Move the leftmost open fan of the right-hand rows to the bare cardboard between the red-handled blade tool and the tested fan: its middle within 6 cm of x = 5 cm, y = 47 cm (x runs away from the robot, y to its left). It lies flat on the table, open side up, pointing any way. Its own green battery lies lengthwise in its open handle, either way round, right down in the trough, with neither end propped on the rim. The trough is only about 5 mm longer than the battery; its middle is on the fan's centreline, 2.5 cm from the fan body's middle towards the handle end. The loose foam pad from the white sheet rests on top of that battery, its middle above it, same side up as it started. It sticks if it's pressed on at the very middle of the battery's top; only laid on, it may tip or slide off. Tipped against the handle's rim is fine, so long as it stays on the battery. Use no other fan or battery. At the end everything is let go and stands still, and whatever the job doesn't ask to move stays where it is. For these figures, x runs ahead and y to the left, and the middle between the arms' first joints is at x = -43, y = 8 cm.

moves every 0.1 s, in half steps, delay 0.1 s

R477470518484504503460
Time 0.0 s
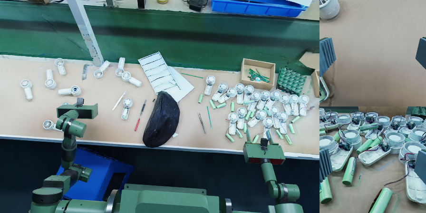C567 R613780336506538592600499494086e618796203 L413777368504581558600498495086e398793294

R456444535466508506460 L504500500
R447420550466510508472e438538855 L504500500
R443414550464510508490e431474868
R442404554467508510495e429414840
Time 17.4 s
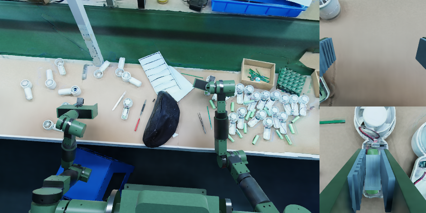C567 R563789398515588546595501468015e571775302 L413777368504581558600498495086e398793294

R502508500
R500508500
R500508500
R500500500
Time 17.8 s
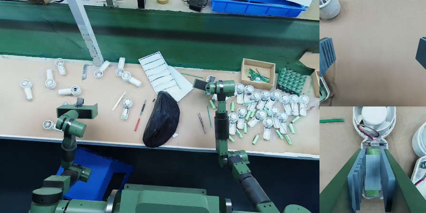C567 R563789398515588546595501468015e572776302 L413777368504581558600498495086e398793294

R500500500
hold
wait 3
R500500500500500500514
R500500500500500500513
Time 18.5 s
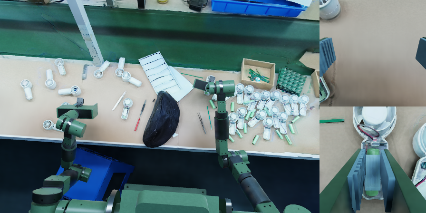C567 R563789398515588546595501468023e572776302 L413777368504581558600498495086e398793294

hold
hold
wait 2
R500466500
R500430500
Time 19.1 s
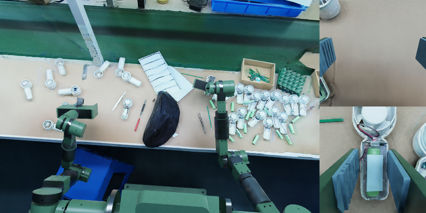C567 R563789397515588545595500468028e573775302 L413777368504581558600498495086e398793294

R527418488502496500500
R556418474502492500500
R564422468500492500500
R566422467500492500500
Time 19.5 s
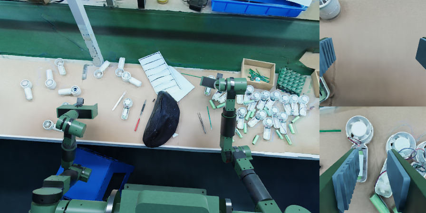C567 R570774393513588545596500472028e576771307 L413777368504581558600498495086e398793294

R566420469500492500500
R566422469500492500500
R566418469502492500500
R564420470502490500500e528458532
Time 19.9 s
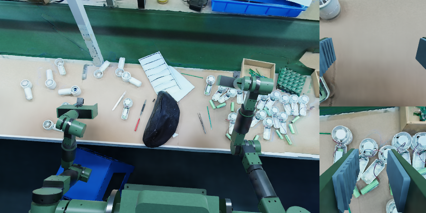C567 R584757386510588546598500479028e585766314 L413777368504581558600498495086e398793294

R537454481e509474517
R508490495
hold
hold
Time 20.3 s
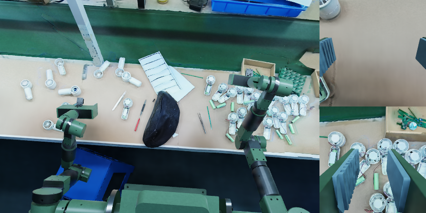C567 R591747383509587548598500482028e589761318 L413777368504581558600498495086e398793295

hold
hold
L535474520500500500478
L573446539500500500478
L586432548502500500492
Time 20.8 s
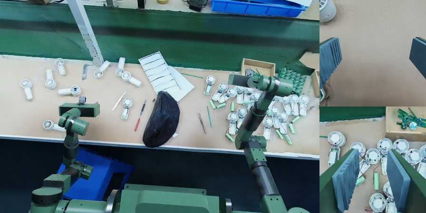C567 R591748383509587548598500482028e589761318 L420772372504582557600498496067e403789302

L584432548
L586434548
L583434546e549434573
L548460527e521458543
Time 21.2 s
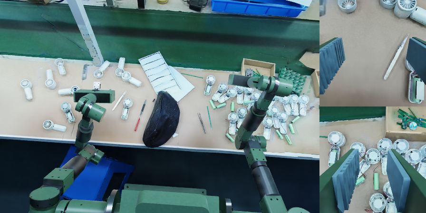C567 R591748383509587548598500482028e589761318 L438759382504581558600498497066e415779316

L513486507
hold
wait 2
L506500506e502498502
L525502518502502500500e508496503
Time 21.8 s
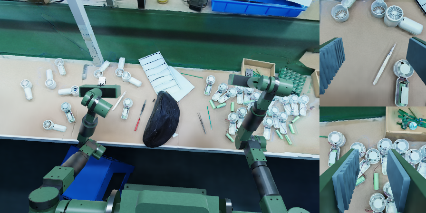C567 R591748383509587548598500482028e589761318 L440757383504581558600498496066e417775320

L552504532504506498500e516496503
L579504547504508498500e526490506
L602506557506508498500e535486510
L625508564510510497500e539486509
